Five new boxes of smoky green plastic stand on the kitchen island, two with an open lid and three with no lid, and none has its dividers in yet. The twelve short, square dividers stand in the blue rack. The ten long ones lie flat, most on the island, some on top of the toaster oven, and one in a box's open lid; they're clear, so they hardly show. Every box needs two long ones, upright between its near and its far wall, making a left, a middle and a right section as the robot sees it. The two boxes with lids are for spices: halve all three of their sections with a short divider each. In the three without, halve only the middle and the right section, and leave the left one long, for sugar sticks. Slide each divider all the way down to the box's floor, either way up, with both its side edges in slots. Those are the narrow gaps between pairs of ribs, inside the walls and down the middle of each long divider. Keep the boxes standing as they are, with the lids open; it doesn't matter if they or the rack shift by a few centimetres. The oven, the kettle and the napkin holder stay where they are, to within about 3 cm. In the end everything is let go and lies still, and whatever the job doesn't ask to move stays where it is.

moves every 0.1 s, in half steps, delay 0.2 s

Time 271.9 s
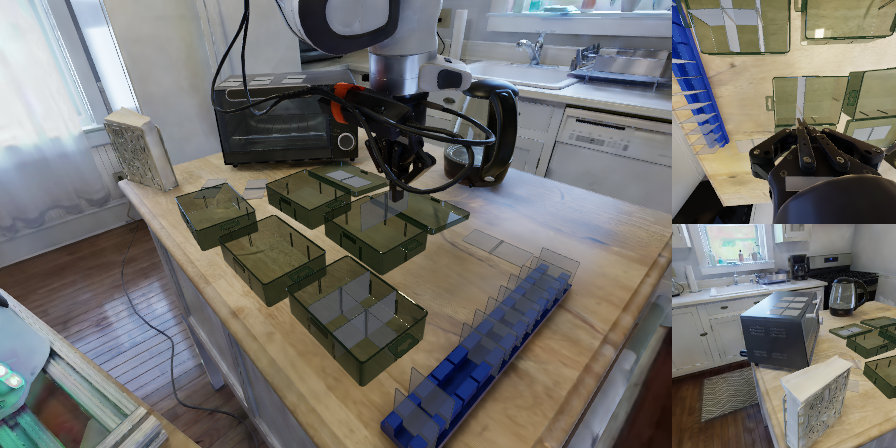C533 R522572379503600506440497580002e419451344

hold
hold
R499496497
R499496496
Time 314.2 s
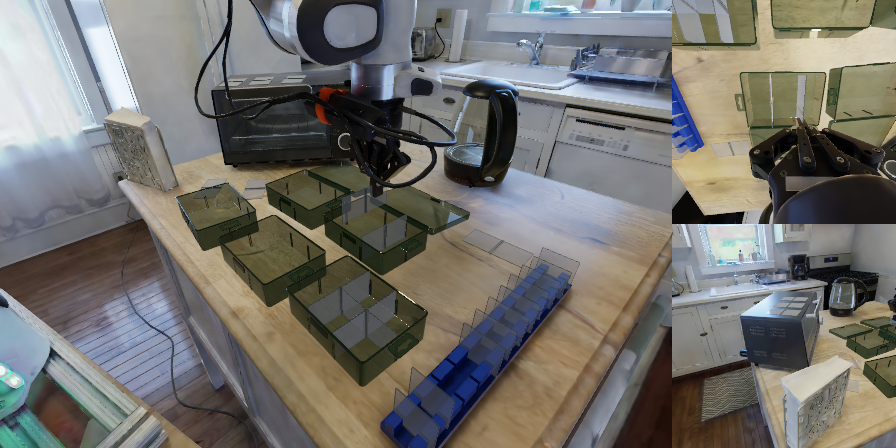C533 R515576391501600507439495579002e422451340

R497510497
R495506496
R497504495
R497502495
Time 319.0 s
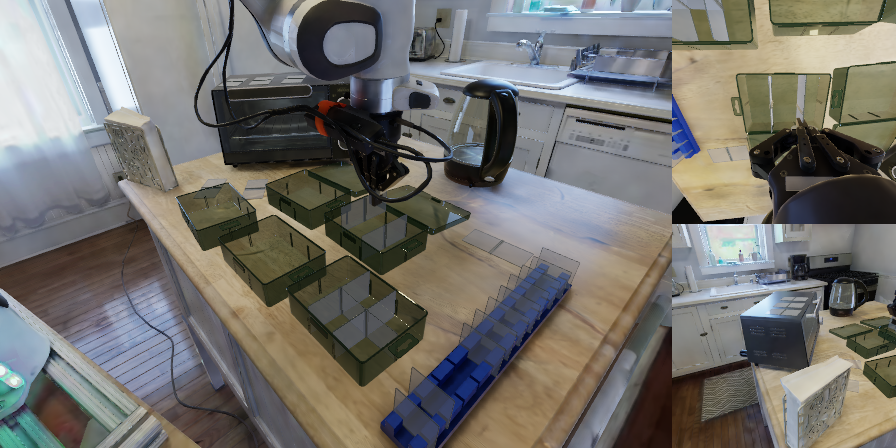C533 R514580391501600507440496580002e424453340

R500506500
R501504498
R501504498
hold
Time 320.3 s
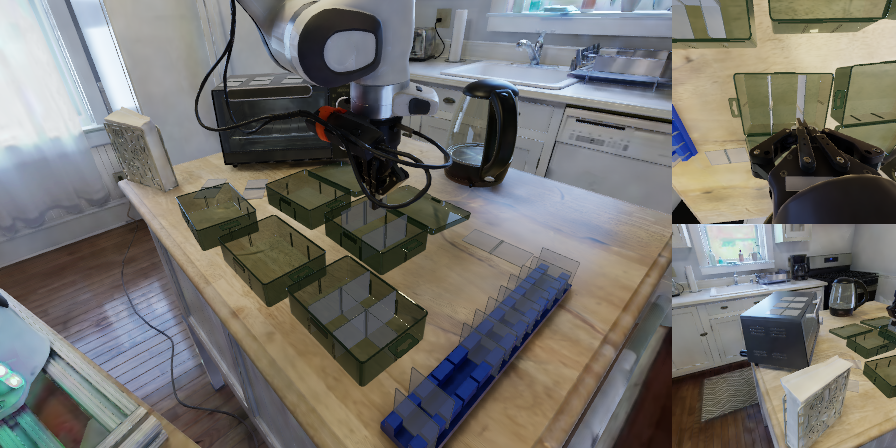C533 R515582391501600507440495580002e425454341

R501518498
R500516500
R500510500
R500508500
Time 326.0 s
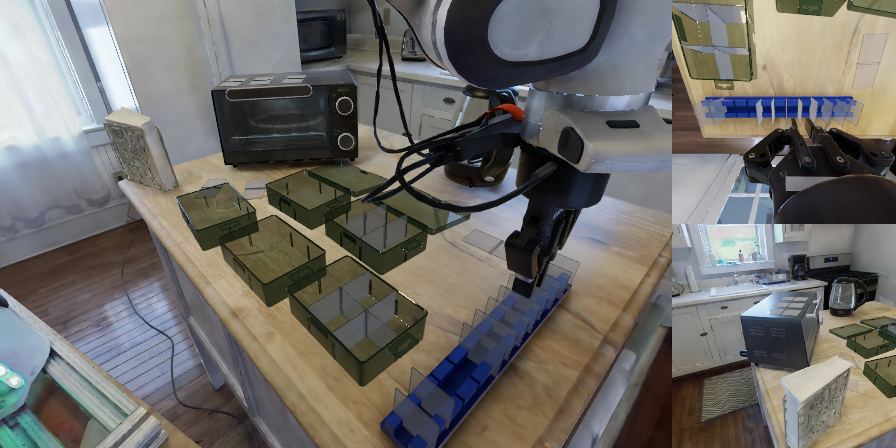C533 R553575328501600498576501564022e440466332

R503502505
R501502504
hold
hold
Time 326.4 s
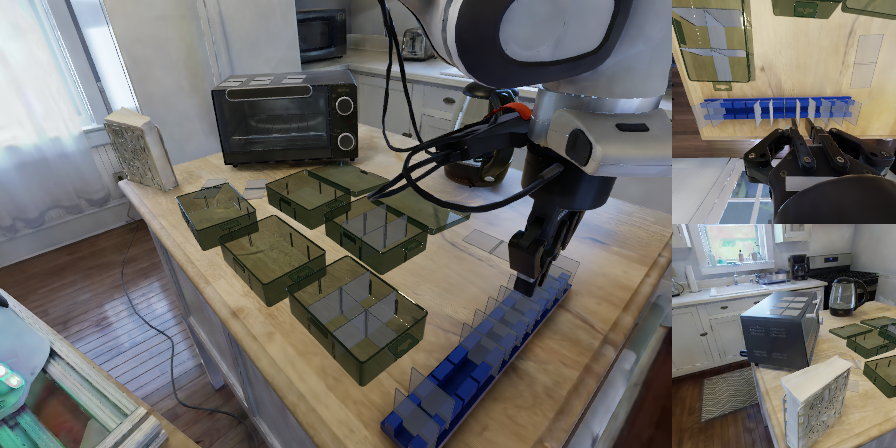C533 R554575329499600499577501564022e441468332

hold
hold
hold
hold
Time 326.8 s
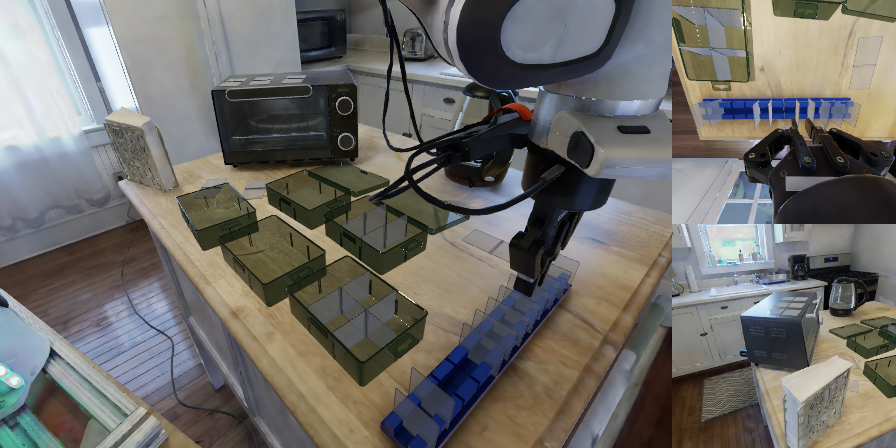C533 R554575329499600500576501565022e442468332

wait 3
R499508502
R501520504
R501532503
R501540503
R503542499
R507534498
R509528499
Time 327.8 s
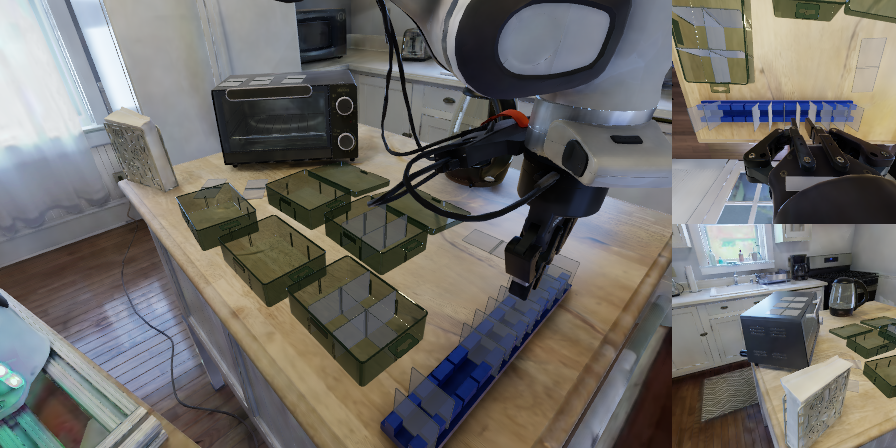C533 R553579330498600500576502565022e443469332

R509526499
R511526499
R509528499
R509526499
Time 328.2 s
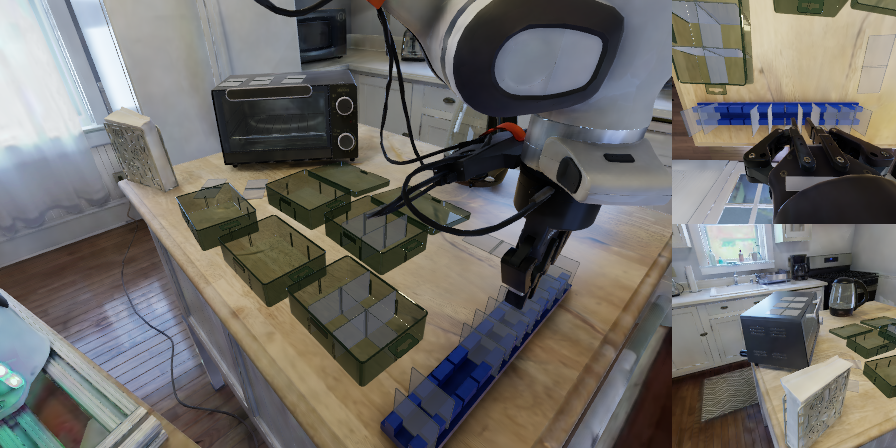C533 R553582330497600500576502565022e444470332

R509522499499500496492
R509516499499500496492
R509512499499500496495
R509508499
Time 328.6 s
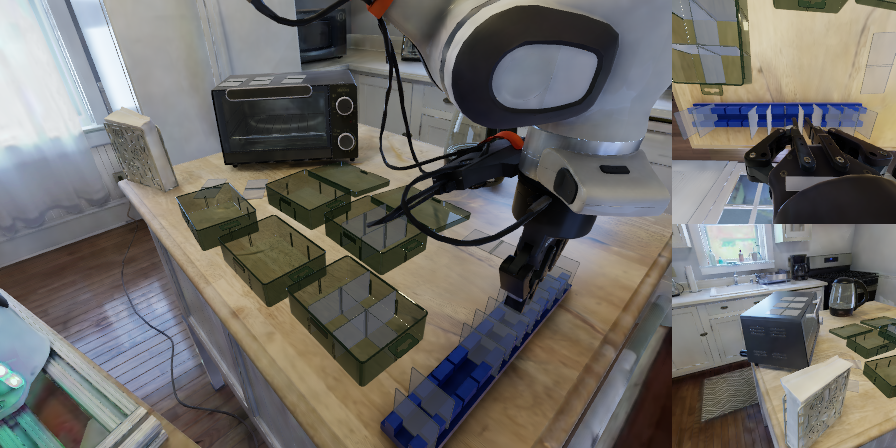C533 R553584330497600500576502565013e444471332

R509508499
R506508500
R503508499
R500506500
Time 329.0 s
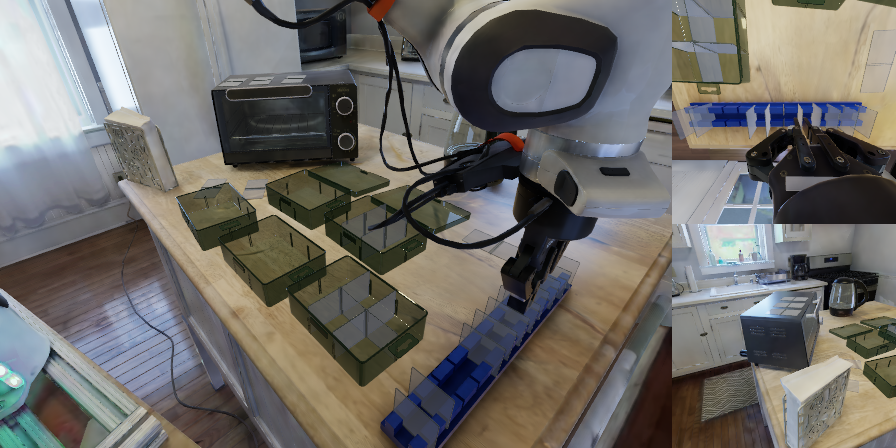C533 R554584329499600500576501565013e444472333

hold
hold
R497498501500500500486
R497496501500500500486
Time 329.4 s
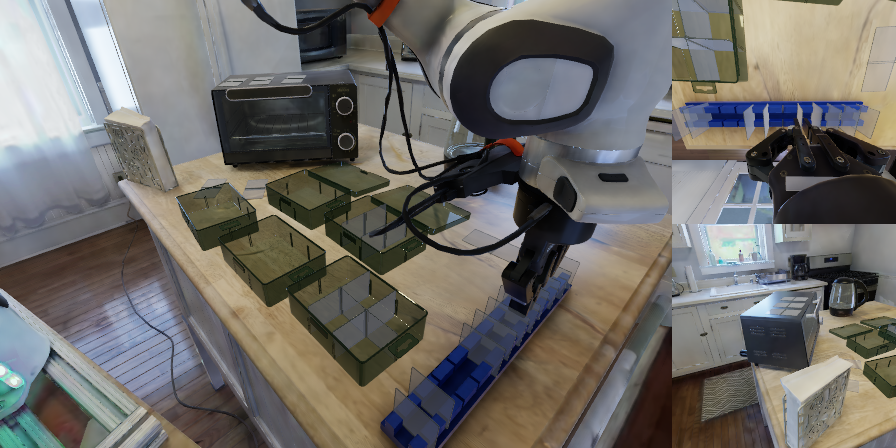C533 R554586329499600500576501565013e445472333

R497496501500500500490
R497496501
R497496501
R497496501
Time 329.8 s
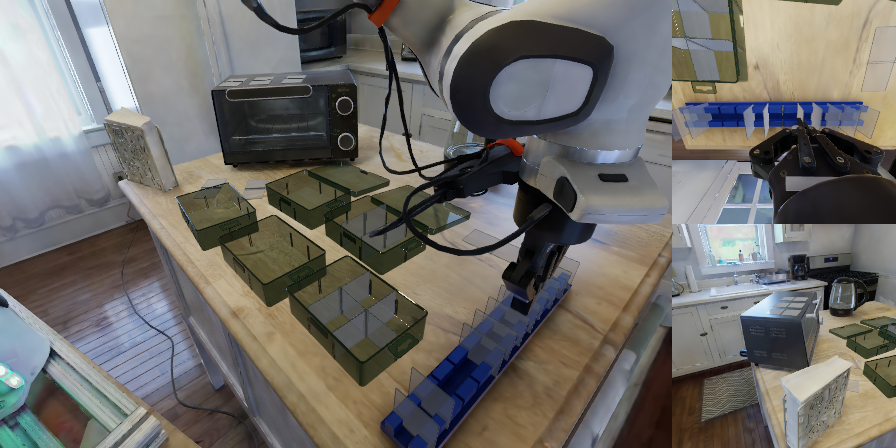C533 R554585330499600500576501565002e445472333

R497496501
R497496501
R497496501
R497496501
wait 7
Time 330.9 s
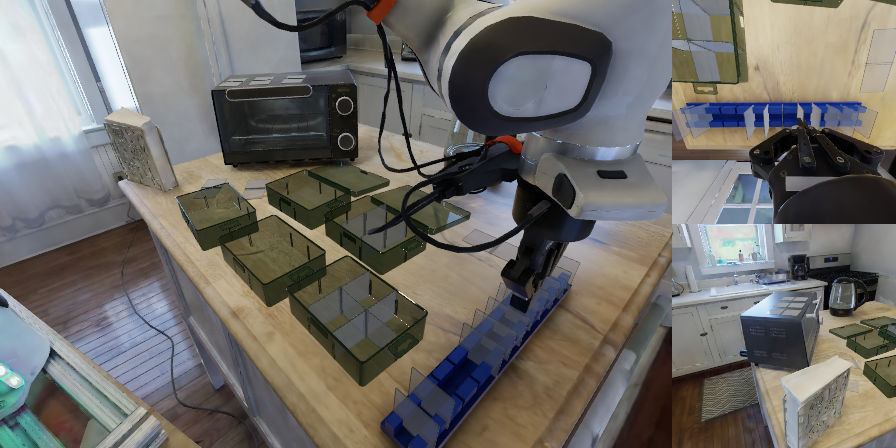C533 R554585330500600500576500565002e444471333

R501488498
R501474498
R501440498
R499408497
R494382500
R491370501
R474392521
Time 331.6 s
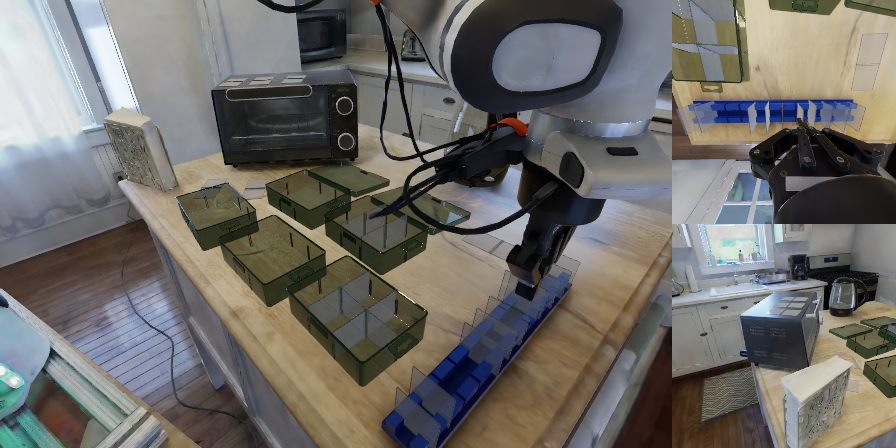C533 R555575330501600501576499565002e441467332

R461422538
R462460534494502504498
R449494540492506504498
R442512544492506504498
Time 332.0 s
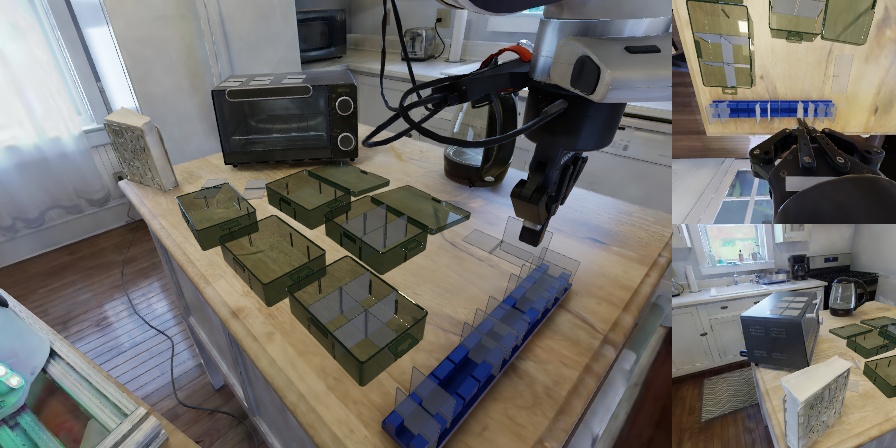C533 R552560336502600503575497566002e435461333

R435520551492508504498
R450514538491506501498
R450510538492506499498
R449508542492508498498
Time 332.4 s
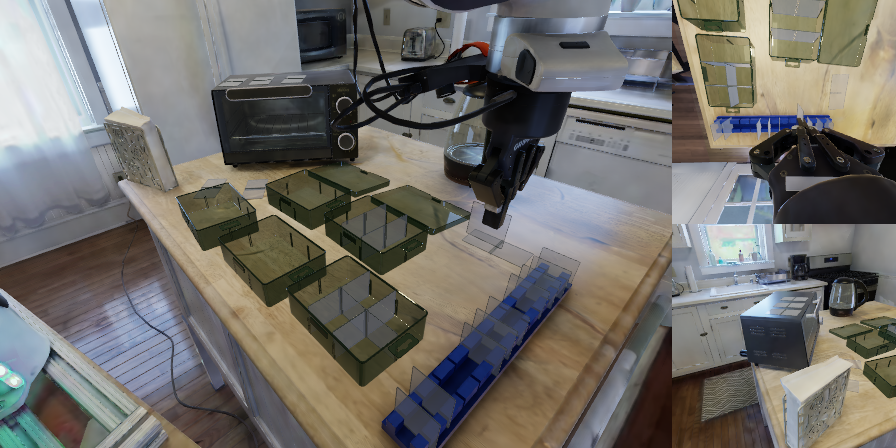C533 R544563346499600503576499565002e431457336

R444510549492508498498
R454508538492506498498
R453508542494506498498
R450510545494506498498
